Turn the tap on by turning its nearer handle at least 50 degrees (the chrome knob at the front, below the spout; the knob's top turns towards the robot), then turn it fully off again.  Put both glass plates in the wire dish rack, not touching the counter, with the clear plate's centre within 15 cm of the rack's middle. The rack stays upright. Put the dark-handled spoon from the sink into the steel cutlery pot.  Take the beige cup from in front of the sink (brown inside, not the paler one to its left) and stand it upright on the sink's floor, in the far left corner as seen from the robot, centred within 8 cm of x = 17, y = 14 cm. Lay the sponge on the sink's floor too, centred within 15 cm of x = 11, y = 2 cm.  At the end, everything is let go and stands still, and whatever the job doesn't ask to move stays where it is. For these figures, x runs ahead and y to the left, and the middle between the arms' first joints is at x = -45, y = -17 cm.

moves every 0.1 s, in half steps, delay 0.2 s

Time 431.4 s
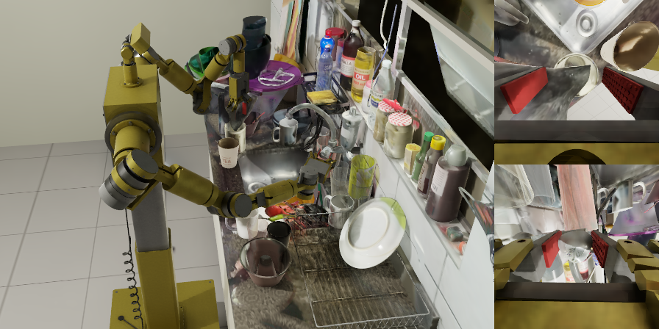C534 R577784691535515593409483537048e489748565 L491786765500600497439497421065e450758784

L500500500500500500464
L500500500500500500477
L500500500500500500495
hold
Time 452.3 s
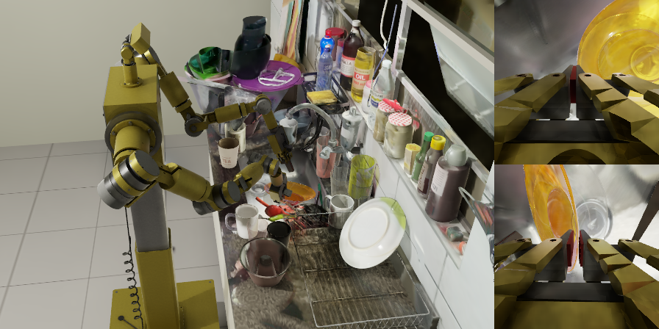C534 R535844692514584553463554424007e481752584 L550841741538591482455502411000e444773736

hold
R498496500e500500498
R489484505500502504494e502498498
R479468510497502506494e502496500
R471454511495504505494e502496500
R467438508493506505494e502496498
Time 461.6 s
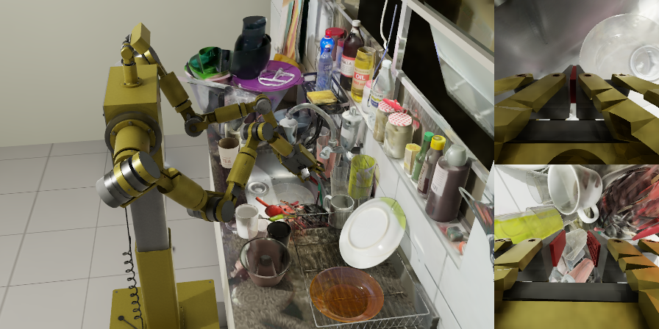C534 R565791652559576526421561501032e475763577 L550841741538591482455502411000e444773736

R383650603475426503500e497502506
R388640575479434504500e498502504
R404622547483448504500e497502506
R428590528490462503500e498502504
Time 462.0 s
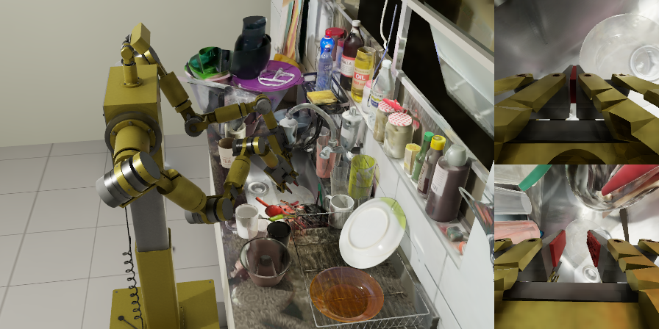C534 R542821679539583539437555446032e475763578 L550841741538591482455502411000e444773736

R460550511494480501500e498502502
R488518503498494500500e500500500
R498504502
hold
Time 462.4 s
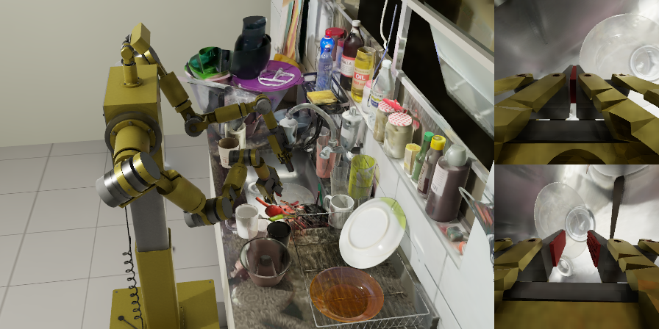C534 R529837684528587541451550428032e474763578 L550841741538591482455502411000e444773736

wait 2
L512514487498500496500e492506499
L531544463492498485500e476520495
L536564450487494478500e461530493
L521552460488494484500e466524494
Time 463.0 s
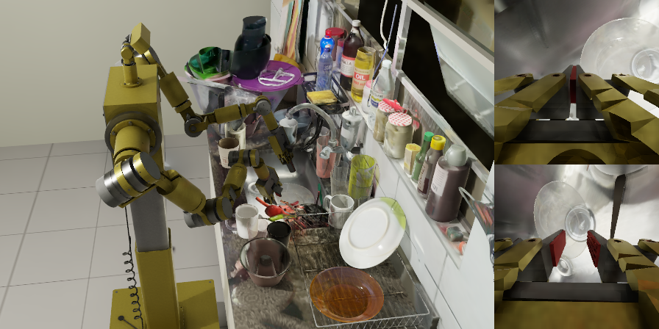C534 R529838685528587541451550428032e474763578 L553843740542589481456502410000e443774736

L504524482495498495500e486510498
L498506496
hold
hold
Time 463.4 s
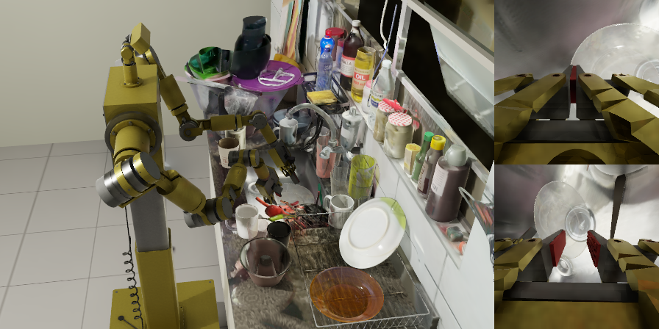C534 R529838685528587541451550428032e474763578 L556852733550583477458500409000e438778736

hold
L502514502e500500504
L505538507e503500508
L503542508e503498508
L499522506e500500504
L498506500
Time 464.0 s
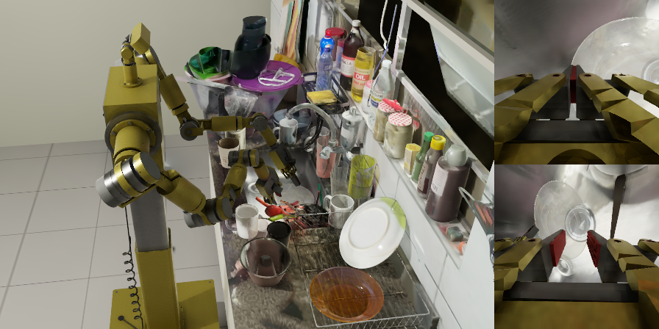C534 R529838685528587541451550428032e474763578 L558856733551583477458500409000e439778736

hold
hold
hold
R503508506500498498500e498500504
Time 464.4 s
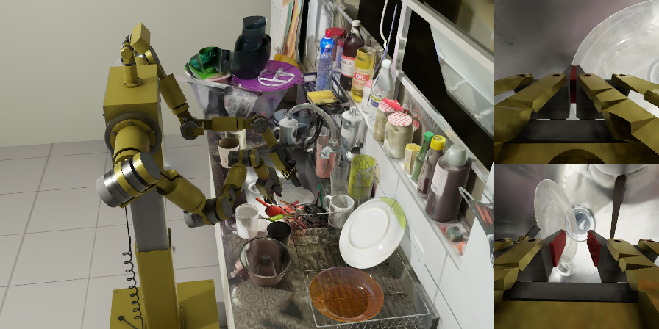C534 R529838685528587541451550428032e474763578 L558857734551583477458500409000e439778737

R510528519504496497500e493502509
R514548532509492495500e488506513
R514556534511492493500e486506516
R511552527509492493500e486506514
R506536517505494495500e490504513
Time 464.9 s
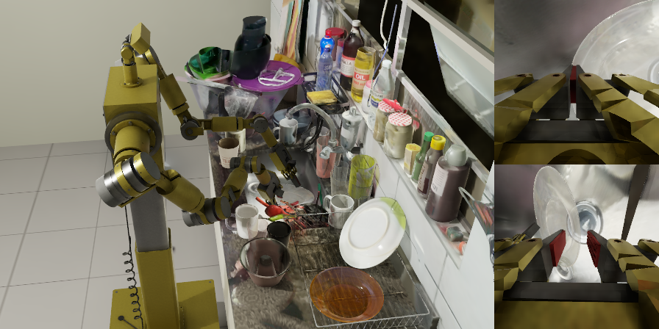C534 R532845690529584547456555429032e473764580 L558857734551583477458500409000e439778737

R501514506e495502505
hold
hold
hold
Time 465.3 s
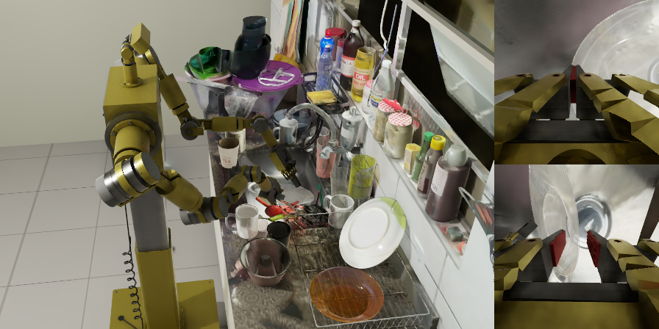C534 R533851693530581550460558429032e471765582 L558857734551583477458500409000e439778737

hold
R500500500500500500468
R500500500500500500468
R500500500500500500479
R500500500500500502488
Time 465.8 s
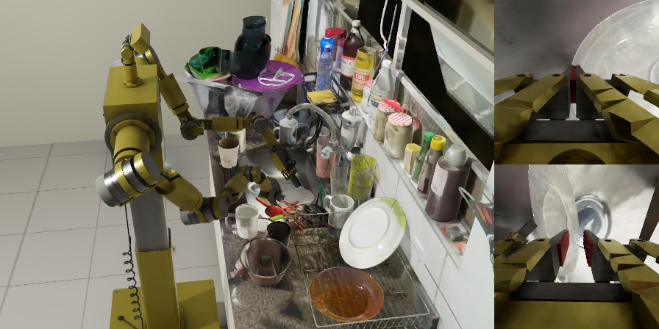C534 R533850693530581551461559429017e471765582 L558857734551583477458500409000e439778737

R500500500500500502488
R500500498500502500488
hold
hold
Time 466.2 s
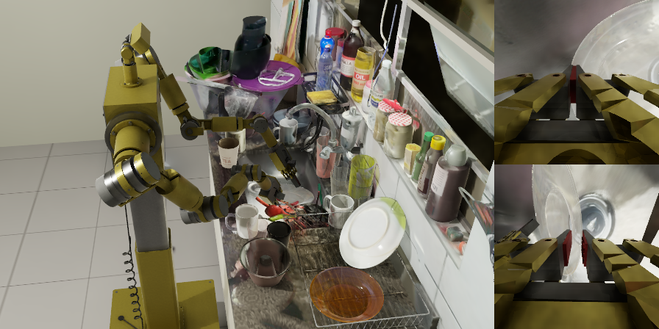C534 R533850694529581551461559429013e471764582 L558857734551583477458501409000e439778737

hold
hold
L500490504502500498500e496504498
L492468515506502497500e487508492
L481448528509504495500e479514487
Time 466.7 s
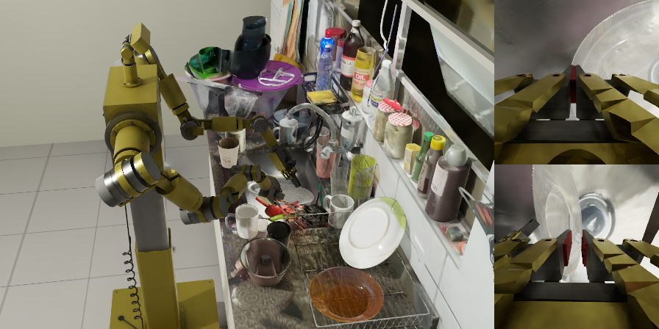C534 R532850694529581551461559429013e471765582 L558857734551583477458501409000e439778737

L474432535511504495500e474514485
L467428538513500495500e474514485
L468436532511498495500e475514487
L476464519e485508492
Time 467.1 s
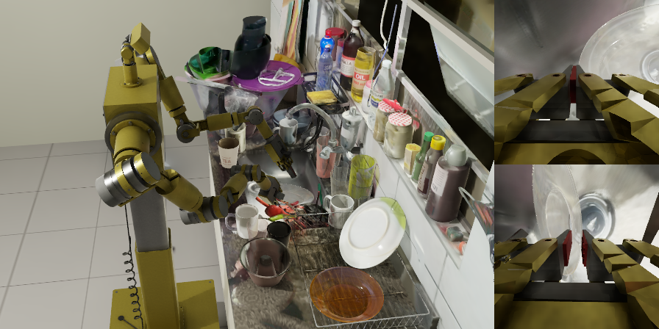C534 R532850694529581551461559429013e471765582 L552846741552583482456508410000e434780734

L491486507e496502498
hold
hold
hold
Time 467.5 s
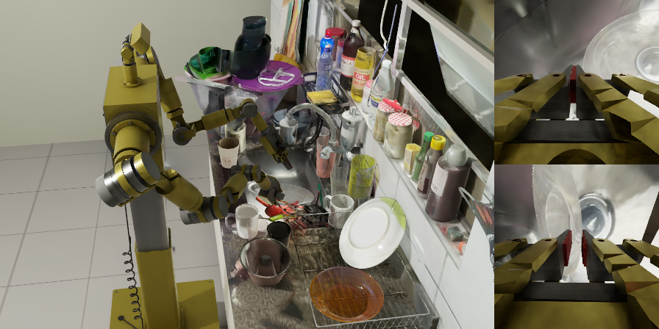C534 R532850694529581551461559429013e471765582 L548839744553583485457512411000e431782733

hold
R500496502e500500500
R495480505500502502490e502498500
R491456509500506502490e502498500
R488434513500508500490e502498498
R487414510502510500490e502498498
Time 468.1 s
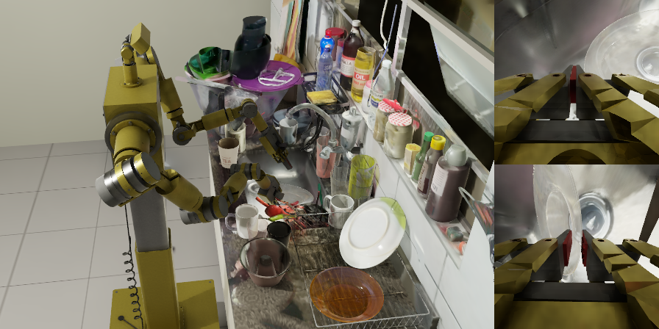C534 R532848694529582550458558430012e471764582 L548839744553583485457512411000e431782733

R487400506502514500492e504498498
R486384498502518500494e504494502
R486376486504520500500e504496500
R487368476506522499500e504496498
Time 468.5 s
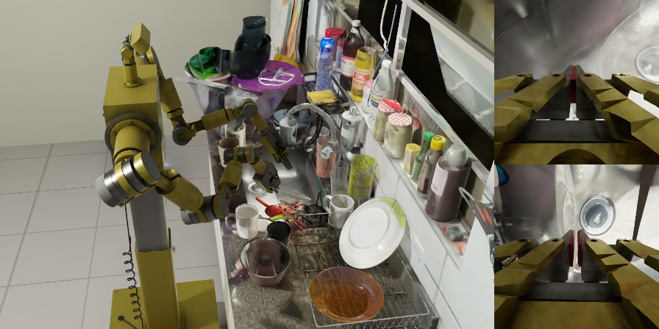C534 R529830693533582546449557435004e472764582 L548839744553583485457512411000e431782733

R486368462508526497500e504496498
R486372452510528497496e504496498
R485376444510528499496e504494500
R485388438510526499496e504494502
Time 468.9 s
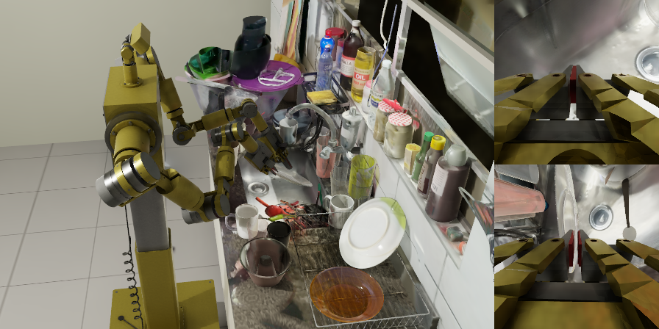C534 R526801686543580543437560450004e473763582 L548839744553583485457512411000e431782733

R486398434512526499496e504496500
R485420438512524501496e504496498
R488438448510518501496e502498498
R491454461508512499496e502498500
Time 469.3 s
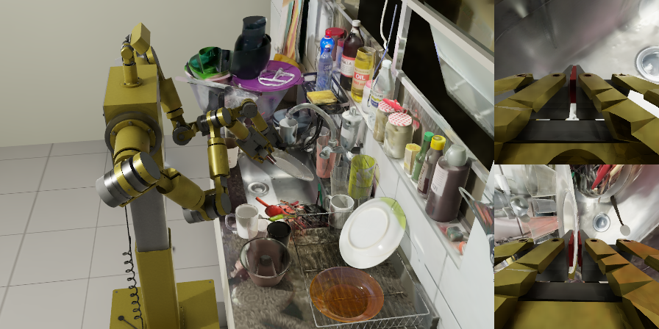C534 R523779672551577538428563470004e474762582 L548839744553583485457512411000e431782733

R495474477504508498496e500500500
R499490492e500498502
hold
hold
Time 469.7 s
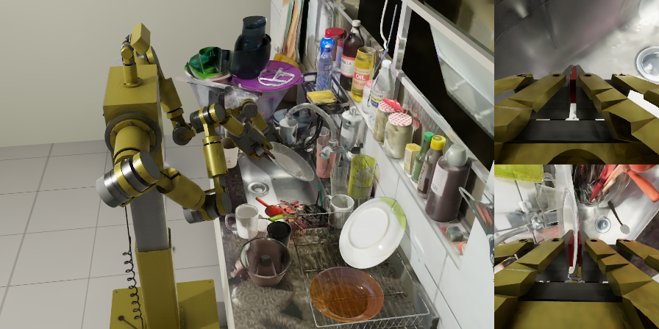C534 R521772664554575537425563480004e474762582 L548839744553583485457512411000e431782733

hold
hold
R525500477496510498496e506492499
R583494411485542490496e522474499
R635472335476576481496e538450499
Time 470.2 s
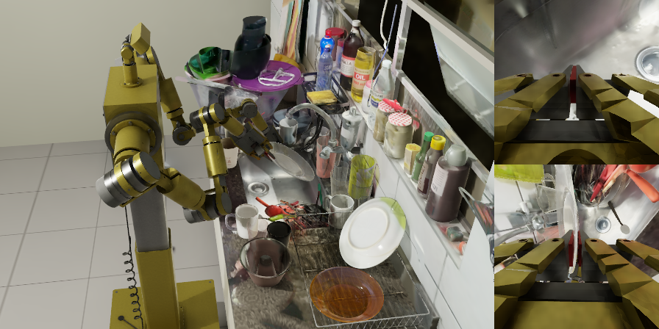C534 R522771664555575536425564481004e475760582 L548839744553583485457512411000e431782733

R646432280473598471496e547434498
R615396268479604461496e547428498
R566386303485588460496e537436496
R529416377491554473496e523458497
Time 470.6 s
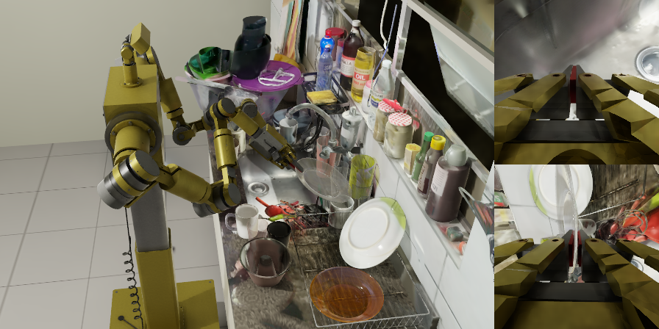C534 R547762626574566484436575513004e482751582 L548839744553583485457512411000e431782733

R507468457497520492496e508484499
R501494494
hold
hold
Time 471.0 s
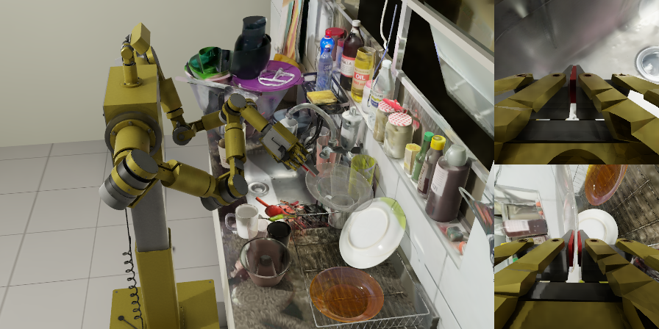C534 R554748604572553455455585528004e486744581 L548839744553583485457512411000e431782733

hold
R507508493500504498496e500504496
R524536471502516498496e497514490
R543572443504530497496e496524483
R551606411505540495496e493532475
R548630385502546496496e491538471
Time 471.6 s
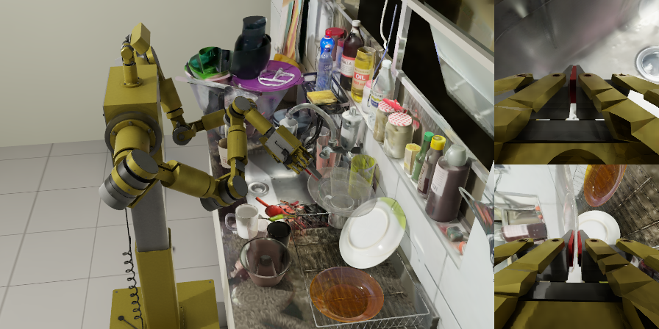C534 R557753600569552450460585533004e486745580 L548839744553583485457512411000e431782733

R540644370500548496496e489538473
R525644364497544494496e487536472
R508630370495538495496e487534472
R495602393494528497496e490526479
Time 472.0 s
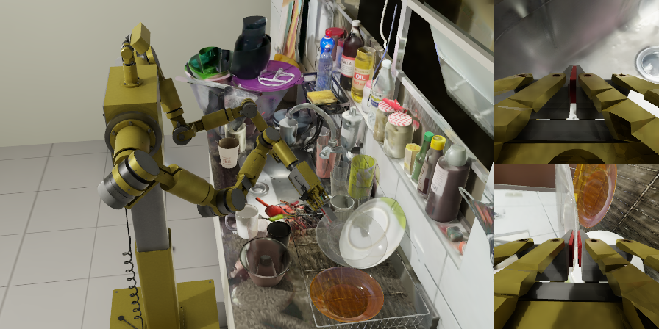C534 R567781576552551431478586546004e484752575 L548839744553583485457512411000e431782733

R492562435496516500496e494516485
R495522473498506500496e497506494
R499502494
hold
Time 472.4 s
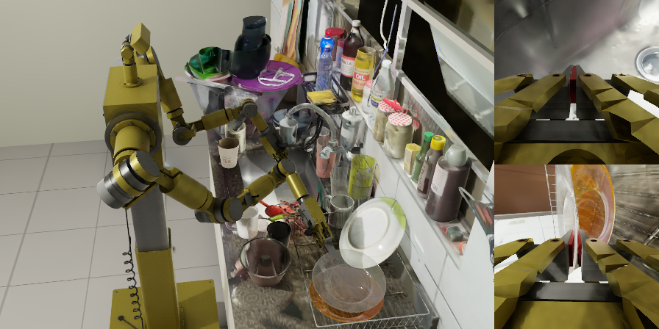C534 R567800557539548421488587547004e482757571 L548839744553583485457512411000e431782733

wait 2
R498510504498500504496e499496512
R489530511495502509496e498486536
R480542516492504513496e496478552
R481532510493504511496e495480544
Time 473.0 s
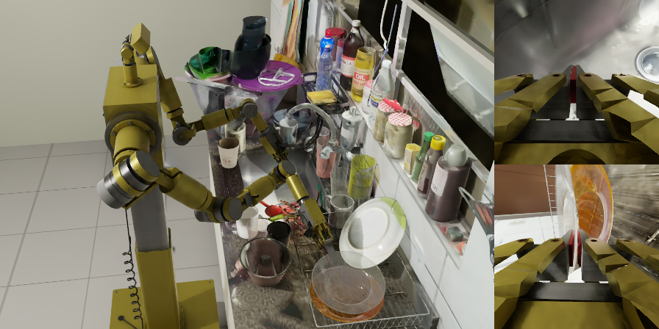C534 R566802557538547421486588546004e482757572 L548839744553583485457512411000e431782733

R491512505495502505496e498490520
R500502504
hold
hold
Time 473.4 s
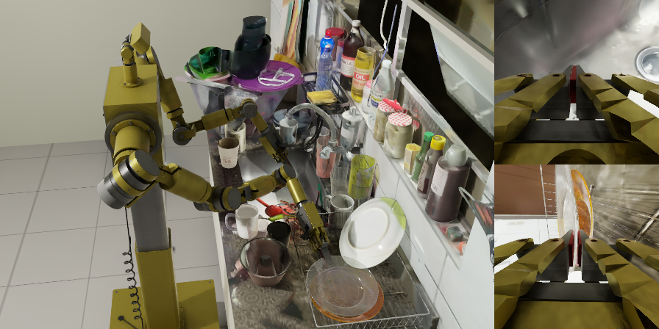C534 R563807559533546418482589543004e481753580 L548839744553583485457512411000e431782733

hold
R500500500500500500540 L500500500500500500539
R500500500500500500540 L502500500500500500539
R500500500500500500540 L500500500500500500533
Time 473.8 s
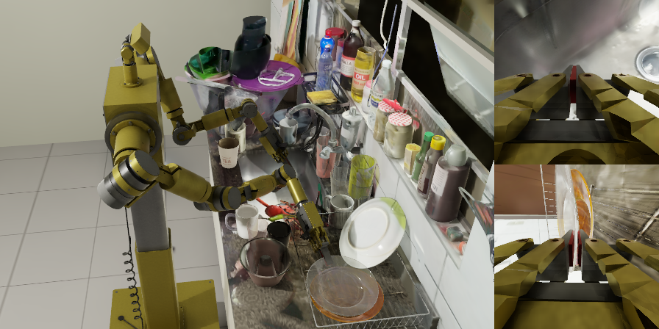C534 R564807559533546418482589543007e481753580 L548839744553583485457512411003e431782733

R500500500500500500523 L500500500500500500514
R500500500500500500510
hold
hold
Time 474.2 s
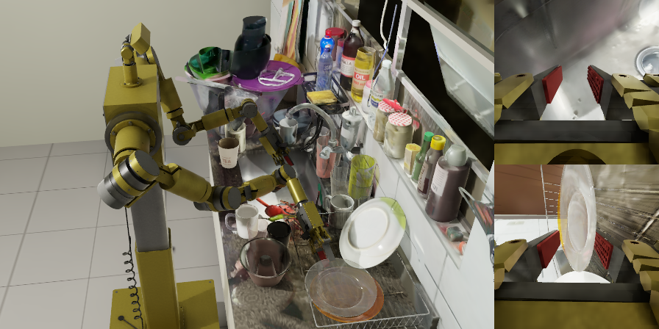C534 R564807559533546418482589543049e481753580 L548839744553583485457512411037e431782733

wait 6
R498494516504496500500e498506498
R489480555508492501500e494506503
R479466592514488504500e492500515
R471456609517482506500e490502519
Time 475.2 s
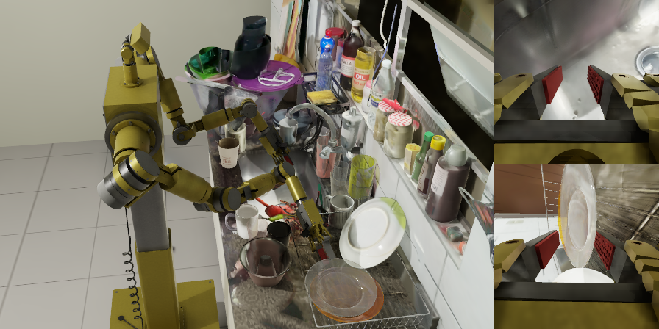C534 R563805562535548419481588544051e481754580 L548839744553583485457512411037e431782733

R468460599515482506500e490504515
R476476562510490503500e495500511
R491490525504496500500e497498506
R499498506
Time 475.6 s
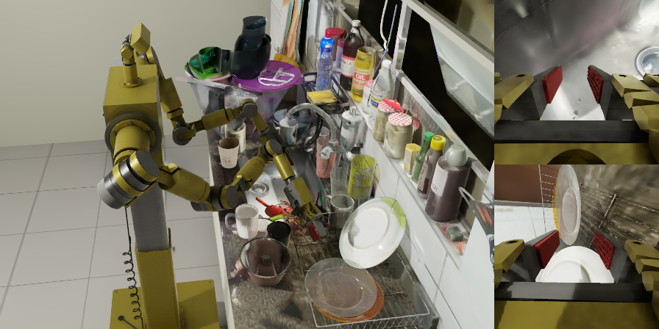C534 R557797582541557429473582550051e479754582 L548839744553583485457512411037e431782733

hold
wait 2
L498504498500502500500e502500502
L495516491502508504500e506496503
L490532483501518508500e516492504
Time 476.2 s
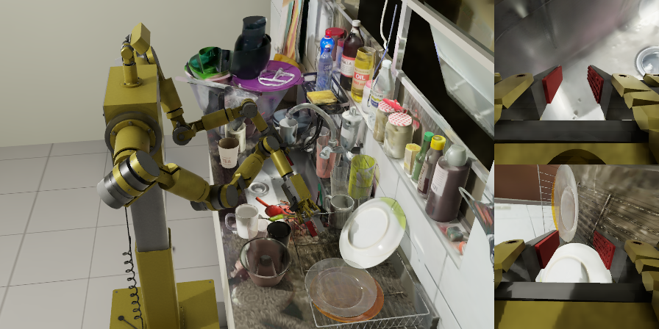C534 R557796584542558430472582551051e479754583 L549839744554583485457512411037e431782733

L485542474501524510500e519488506
L478550465499528512500e523486507
L473552456497536512500e527482507
L466552446492540513500e533478510
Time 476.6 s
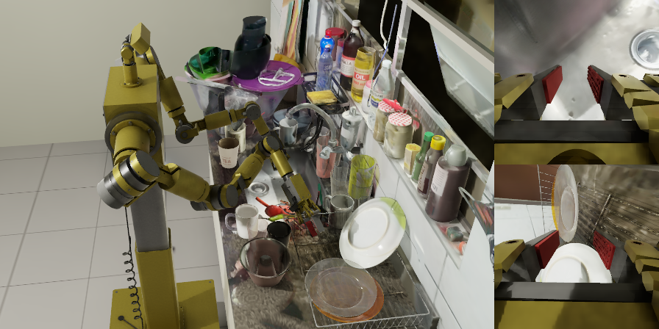C534 R557796584542558430472582551051e479754583 L546847739545586478443510418037e434780734

L462546435489542511500e535476510
L457538426485544508500e535474510
L454526418481544506500e535472510
L454510412478544501500e535470510
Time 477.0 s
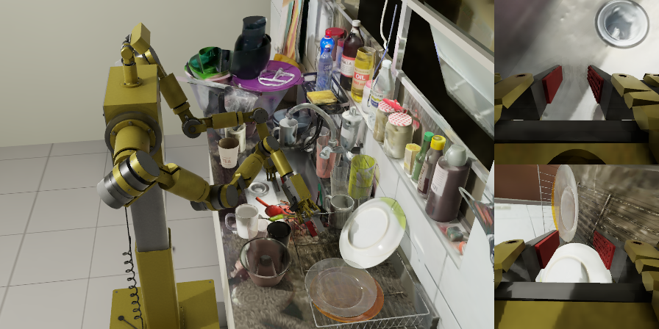C534 R557796584542558430472582551051e479754583 L537858726528588461419499441037e441776736

L455498410474544499500e535470510
L500500500500500500500
L500500500500500500500
hold
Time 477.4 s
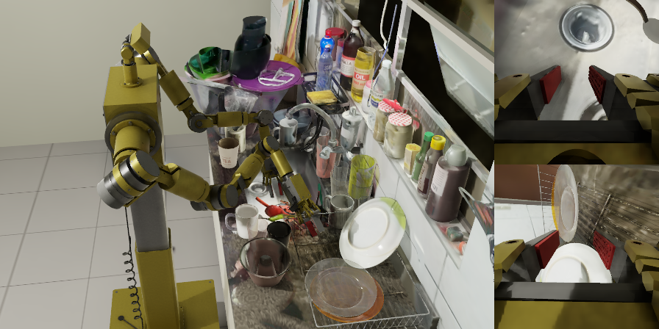C534 R557796584542558430472582551051e479754583 L533859718519585451410496457040e445772737

hold
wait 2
L495494477496506500500e500502500
L479480423488524497500e496504500
L457464370481540494500e494508497
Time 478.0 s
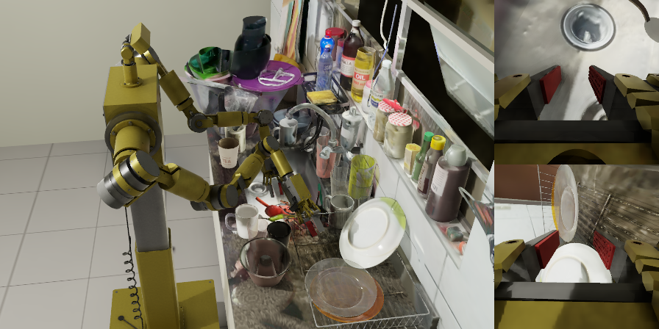C534 R557796584542558430472582551051e479754583 L533859717519584450409496458040e445772737

L436456343477548493500e493510495
L427458358476546495500e493508495
L445472409484530498500e496504498
L478488467494512499500e498502500
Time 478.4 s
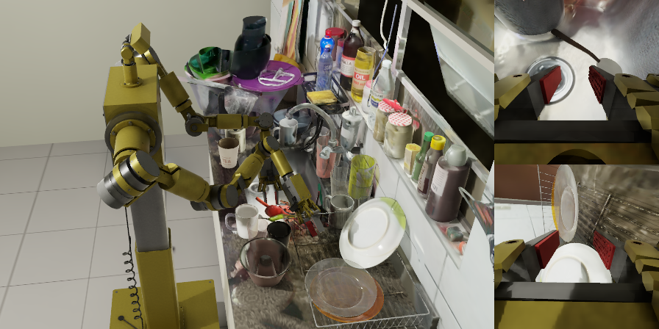C534 R557796584542558430472582551051e479754583 L523851690505575434401496488040e444773737

L495498495
hold
hold
hold
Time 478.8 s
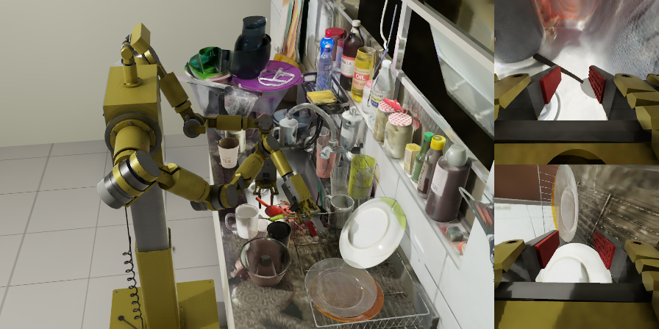C534 R557796584542558430472582551051e479754583 L518848682499572430400496497040e444774736

L503522488498496498500e493502489
L502562466495492493500e487504470
L495568461495494493500e488502468
L491534477e496500485
L497506494
hold
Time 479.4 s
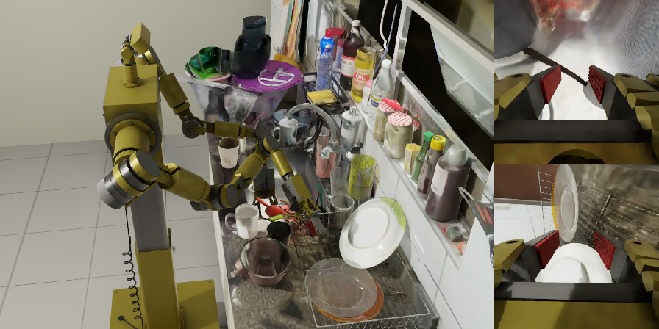C534 R557796584542558430472582551051e479754583 L518858677505570429400500494040e442775732

hold
hold
L500500500500500500495
L500500500500500500495
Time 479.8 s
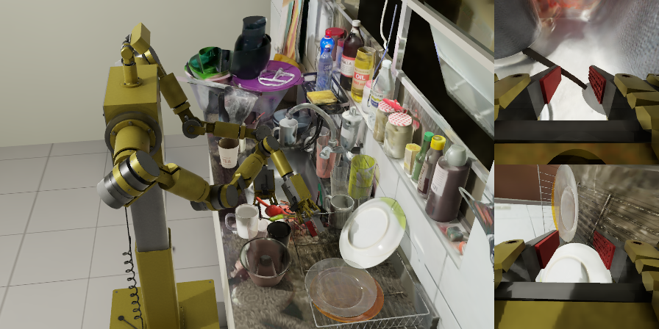C534 R557796584542558430472582551051e479754583 L518858676505570429400500494040e442774732

L500500500500500500492
L500500500500500500492
L500500500500500500492
L500500500500500500492
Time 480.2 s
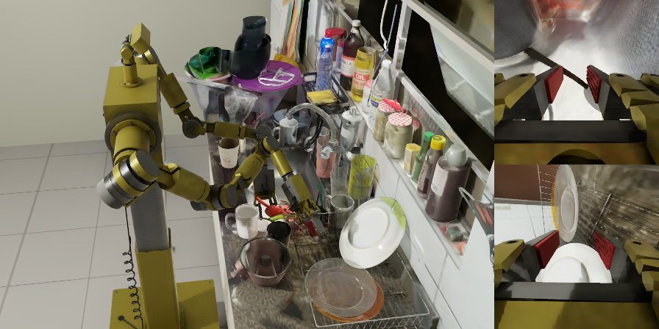C534 R557796584542558430472582551051e479754583 L518858676505570428400500494032e442774732

L500500500500500500492
L500500500500500500492
L500500500500500500492
L500500500500500500492
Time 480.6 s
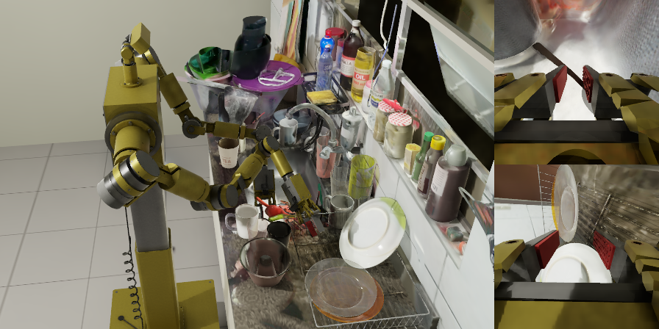C534 R557796584542558430472582551051e479754583 L518858676505570428400500494021e442774732

L500500500500500500495
L500500500500500500493
L500500500500500500495
L500500500500500500495
